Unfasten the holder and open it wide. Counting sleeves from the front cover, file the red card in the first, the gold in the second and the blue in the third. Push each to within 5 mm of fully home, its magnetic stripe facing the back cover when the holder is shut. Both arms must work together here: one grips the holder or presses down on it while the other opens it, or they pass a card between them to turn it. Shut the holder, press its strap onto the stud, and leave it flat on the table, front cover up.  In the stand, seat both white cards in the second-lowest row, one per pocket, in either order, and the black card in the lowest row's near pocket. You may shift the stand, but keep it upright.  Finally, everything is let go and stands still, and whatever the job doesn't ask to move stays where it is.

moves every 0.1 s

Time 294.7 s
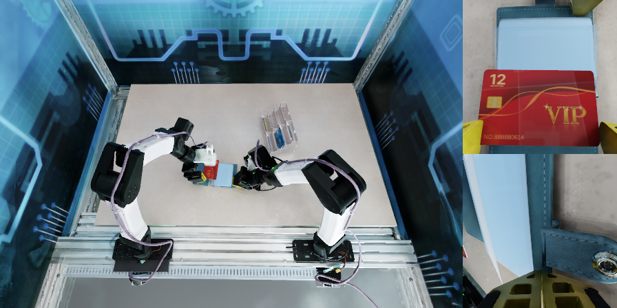C561 R498739350431572508572569493000 L474732363551586495488502401085

R504506497498500498500 L511503495499497504490
R504506496498500497500 L513502498499497503490
R504506496498500497500 L511502500500497503490
R504506497498500497500 L507505503501497503490
R504506497498500498500 L503508504502497503490
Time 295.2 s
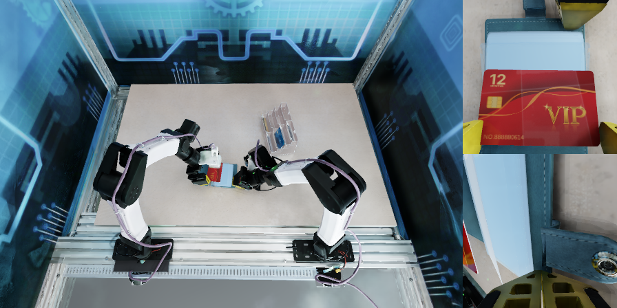C561 R498739350431572508572569493000 L477732360550587493489499401085

R504506496498500497500 L502508505502497502490
R504506497498500497500 L501509505502497502490
R504506497498500497500 L501511504502498502490
R504506497498500497500 L501510503502498502490
R504506496498500497500 L501510502502498502490
